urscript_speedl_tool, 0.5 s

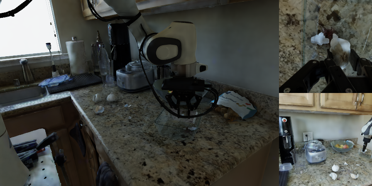R 158 344 621, 7 100 3, -94 6 35, 34. Camera 405, -2 36 93, 100 6 0

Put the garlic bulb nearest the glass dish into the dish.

speedl(in_tool([0.000, 0.001, 0.029, 0.01, 0.00, 0.00]), a=5)
rq_move(255)
